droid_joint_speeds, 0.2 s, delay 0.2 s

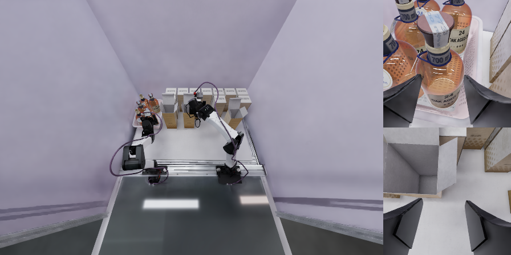R joints 44 109 121 -56 37 29, 396 -41 307, 83 -2 -55, -2 -100 1, 64. L joints 5 79 32 43 -10 -1, 414 367 186, 97 25 -8, 25 -97 1, 64. Camera -165 11 956, 53 -1 -85, 0 -100 1

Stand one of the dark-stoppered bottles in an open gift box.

[0.01, 0.02, 0.00, 0.00, 0.03, -0.01, 0.31, 0.00, 0.01, 0.00, 0.01, 0.01, 0.02, 0.30]
